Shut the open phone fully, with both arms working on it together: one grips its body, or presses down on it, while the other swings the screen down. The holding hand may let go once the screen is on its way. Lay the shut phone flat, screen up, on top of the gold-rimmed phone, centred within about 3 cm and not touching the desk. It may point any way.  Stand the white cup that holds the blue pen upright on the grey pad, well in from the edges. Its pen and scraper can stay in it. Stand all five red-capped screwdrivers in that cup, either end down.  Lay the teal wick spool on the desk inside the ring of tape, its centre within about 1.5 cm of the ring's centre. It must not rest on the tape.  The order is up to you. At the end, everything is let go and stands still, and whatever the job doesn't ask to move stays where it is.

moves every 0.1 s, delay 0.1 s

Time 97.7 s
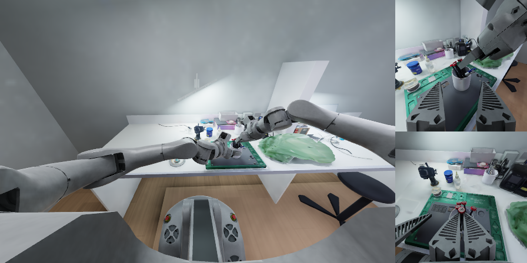C531 R567615404487577562598500520007e621556286 L555618390558550564574500433118e423559314 E500530

hold
R500500500501499500518
R500500500501499500518
R499500500500500500515
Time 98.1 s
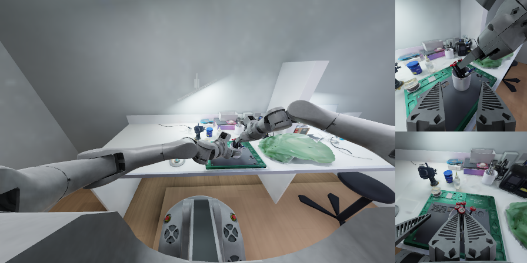C531 R568616404488577562598500520015e621556286 L555618390558550564574500433118e423559314 E500530

hold
hold
hold
hold
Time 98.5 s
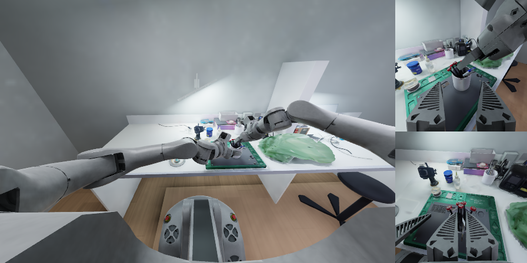C531 R567616405488577562598500520023e621555285 L555618390558550564574500433118e423559314 E500530

R500493495
R501487490
R505480488
R505476488
R505474491
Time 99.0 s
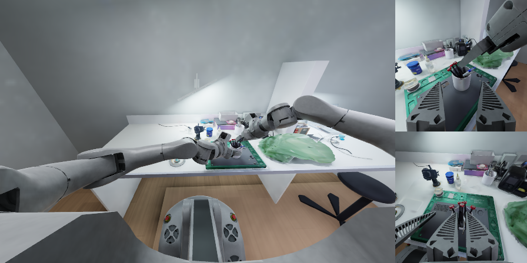C531 R567608400487577562598500520023e623552284 L555618390558550564574500433118e423559315 E500530

R504473493
R504484497
R503494500e499502501
Re498504501
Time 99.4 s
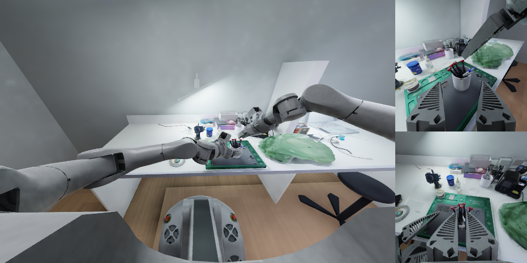C531 R568601399487577563598500520023e625549283 L555618390558550564574500433118e423559315 E500530

R500506497
R500504498
R500503499
R500503499
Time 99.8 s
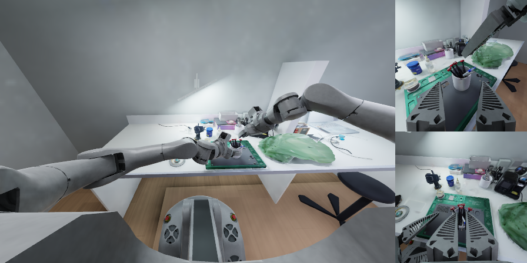C531 R569601399487577563598500520023e624550283 L555618390558550564574500433118e423559315 E500530

R500502499
hold
hold
hold
hold
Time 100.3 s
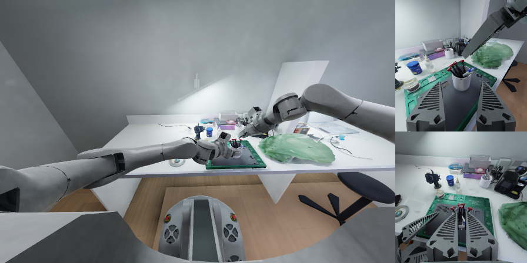C531 R569601398488577563598500520023e624550283 L555618390558550564574500433118e423559314 E500530

hold
hold
hold
hold
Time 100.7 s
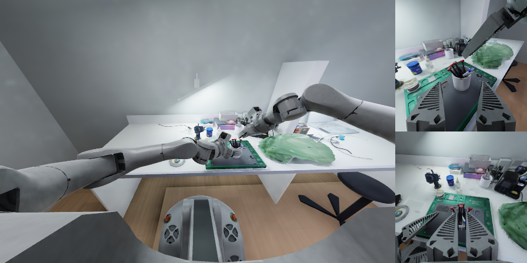C531 R569601398488577563598500520023e624550283 L555618390558550564574500433118e423559315 E500530

hold
hold
hold
hold
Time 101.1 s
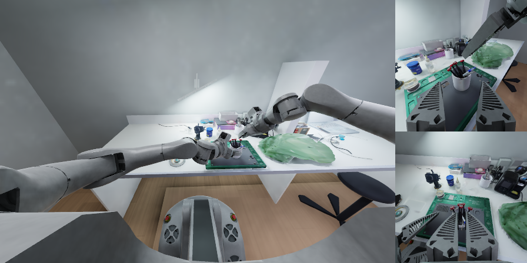C531 R569601398488577563598500520023e624550283 L555618390558550564574500433118e423559314 E500530

done
